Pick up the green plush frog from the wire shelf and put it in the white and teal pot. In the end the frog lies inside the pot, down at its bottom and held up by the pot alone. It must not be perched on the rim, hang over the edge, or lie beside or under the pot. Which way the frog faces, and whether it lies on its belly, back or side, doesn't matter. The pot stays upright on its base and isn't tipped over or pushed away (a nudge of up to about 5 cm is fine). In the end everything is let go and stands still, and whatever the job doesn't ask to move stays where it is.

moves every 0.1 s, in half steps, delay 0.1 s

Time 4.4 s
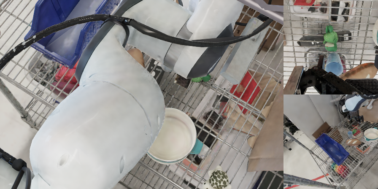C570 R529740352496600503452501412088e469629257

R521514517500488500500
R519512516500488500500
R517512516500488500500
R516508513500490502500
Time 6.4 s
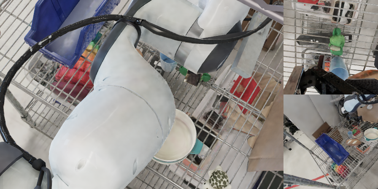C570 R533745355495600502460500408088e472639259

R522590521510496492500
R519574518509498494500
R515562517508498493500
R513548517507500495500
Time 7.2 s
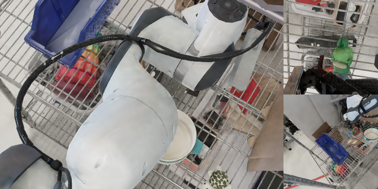C570 R535763356497600505462503408088e474651261

R507524518505500497500
R505522517
R505522517
R505522515
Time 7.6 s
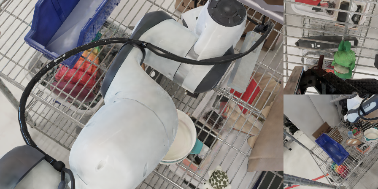C570 R535766356497600505462504408088e474654261

R503514515
R503508515
R503504515
R503502513
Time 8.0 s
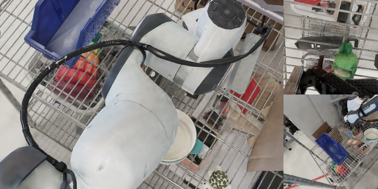C570 R535768356497600506462504408088e474656261

R501502513
R502502511
R502502511
R503502507
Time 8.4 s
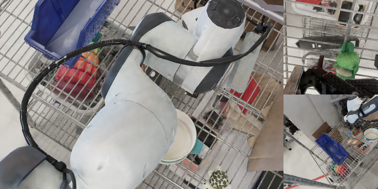C570 R535768357497600506462505408088e474657262

R504502503
hold
R502500498
hold
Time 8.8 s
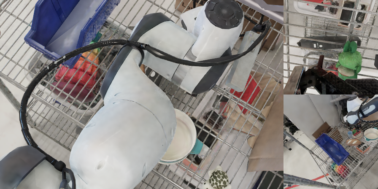C570 R535769358498600507462506408088e473657262

hold
hold
hold
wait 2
R500498498500500500460
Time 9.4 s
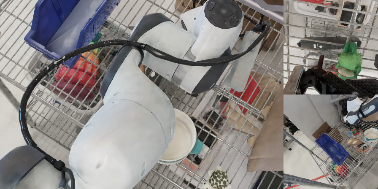C570 R535769358498600507462506408088e473657262

R500498498500500500460
R500498500500500500460
R498498500500500500460
R498498500500500500460
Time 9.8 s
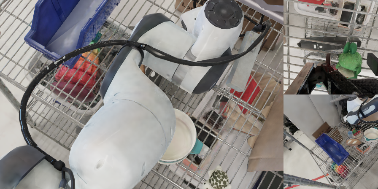C570 R536769358499600507462506408062e473657262

R498498500500500500460
R498500498500500500460
R498500498500500500461
R498500498500500500469
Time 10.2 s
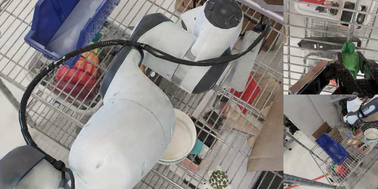C570 R536769358499600507462506408031e473657262

R498500498500500500469
R498500498500500500469
R496500497
R496500497
R498498498
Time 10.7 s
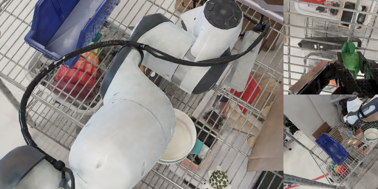C570 R536769359499600508462507408031e473657262

R499496496
R498470498
R498442498
R497402493
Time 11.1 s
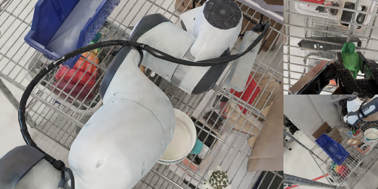C570 R536768358499600508463507408031e473655262

R494372489
R483360464495502503490
R470360440493502505490
R454392419491502506490
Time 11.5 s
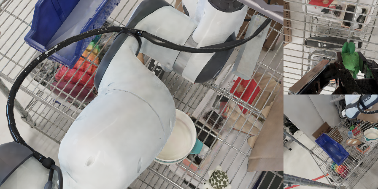C570 R537751359502600509463509407031e472643260

R440422404491502506490
R433448398491502506490
R432470398493502505490
R435482403
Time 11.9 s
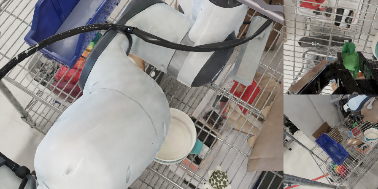C570 R532739347501600504463504407031e469625253

R436488405
R438494407498502502490
R437498409
R442498416498500502490
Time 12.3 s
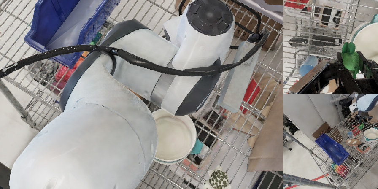C570 R526738335500600502463502407031e466614247

R455496442
R462500455
R472504468
R475510474500500498490
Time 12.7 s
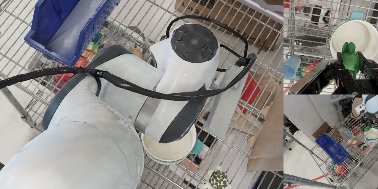C570 R518740322499600500462500408031e463606241

R479510481
R484506487
R491502492
R495500495
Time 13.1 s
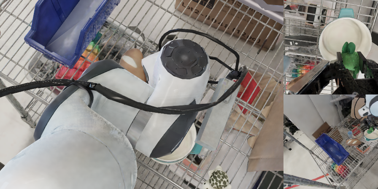C570 R515742317498600500462499408031e462604240

R496500497
R496500497
R498500500
R501498504
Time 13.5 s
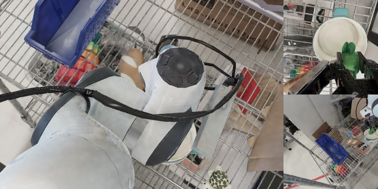C570 R513744314498600500462499408031e462604239

R502494509
R503492513
R505492513
R505492515
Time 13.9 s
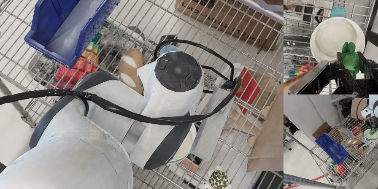C570 R513744313498600500462499408031e461603239

R507492516
R505494515
R503496513
R504498509
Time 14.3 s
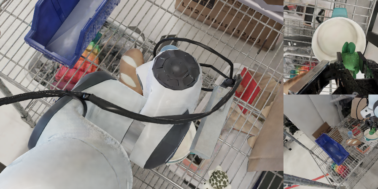C570 R513743314500600500462500408031e461603238

R505500507
R503502505
R502504502
R500504502
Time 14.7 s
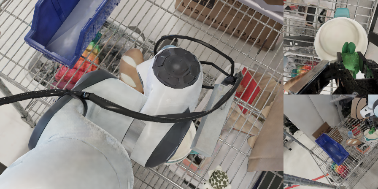C570 R514743315500600501462501408031e462603238

R500506500
R500506500
R500506500
R500504500
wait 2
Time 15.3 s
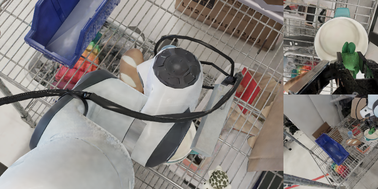C570 R514743315500600501462501408031e462603238

hold
hold
hold
R508528502
R517556508
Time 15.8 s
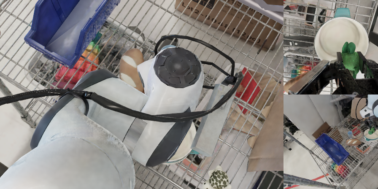C570 R514743315500600500462500408031e463604239

R521564508
R521574508
R518572510
R514564509
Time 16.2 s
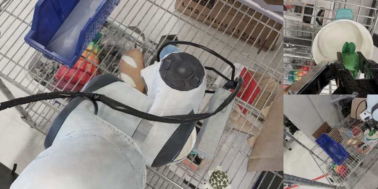C570 R515752315498600499462498407031e466609241

R512554511
R512544511
R512534511
R511528508
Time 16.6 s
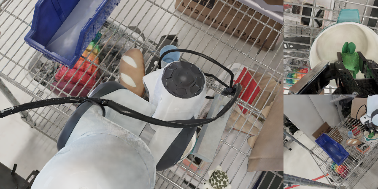C570 R515760315497600499462498407031e469614244

R511524508
R509522506
R509522506
R509522506
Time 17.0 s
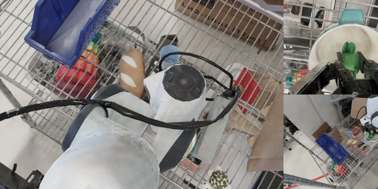C570 R515763315497600499462498408031e471616245

R509518506
R507512508
R507506508
R507504508501500494490
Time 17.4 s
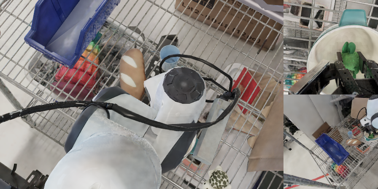C570 R515765315497600499462498408031e471618245

R507502506501500494490
R507502506
R505502505
R504502503
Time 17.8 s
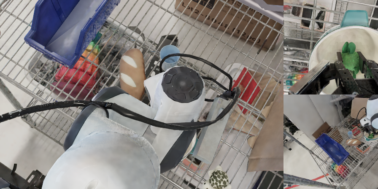C570 R516765316499600499462499408031e471618246

hold
hold
hold
R498500498500500500520
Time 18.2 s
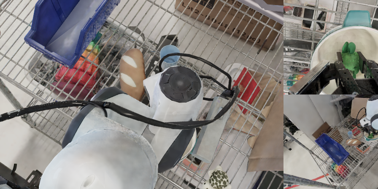C570 R517765316500600500462500408031e470618247

R498500500500500500520
R498500500500500500520
R498500500500500500514
R498500500500500500505
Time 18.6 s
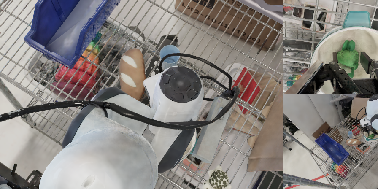C570 R517765316500600500462500408049e470618247

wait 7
R498472498
R498444498
R495396493
R489358485
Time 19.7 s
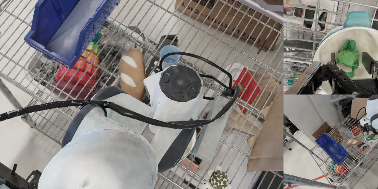C570 R517763317501600500462501408051e469616246

R476332468
R474366466
R467368454497500505500
R462394449496500507500
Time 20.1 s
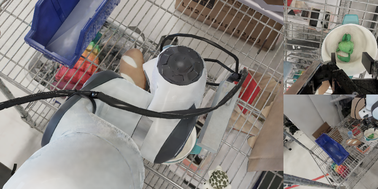C570 R518744317503600501462502407051e464606240

R458406448498500508500
R464434456498498508500
R471456465498496508500
R477476475498496508500
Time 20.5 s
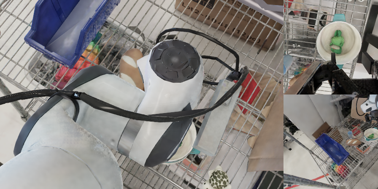C570 R515733313503600500461502408051e458598234

R479486481498496508500
R482488486498498508500
R484488488498498508500
R490486490499498506500
